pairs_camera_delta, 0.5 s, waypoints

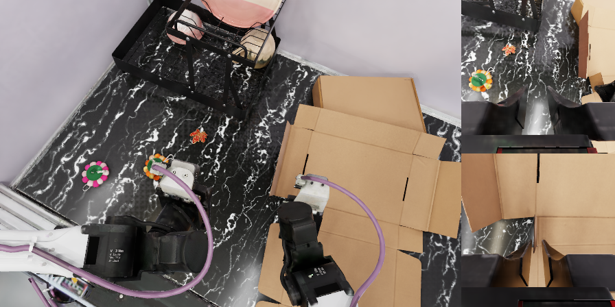R 154 145 687, 21 -39 90, 97 18 -15, 18. L -60 71 608, 33 -66 68, 94 23 -24, 33. Camera 750, -1 -35 -94

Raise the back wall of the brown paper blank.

R: position x=+12 y=+19 z=-76 rotation rx=+1.3 ry=-5.6 rz=-1.2 grip=+1 | L: position x=+18 y=+9 z=+2 rotation rx=+0.8 ry=+0.1 rz=-0.4 grip=-1
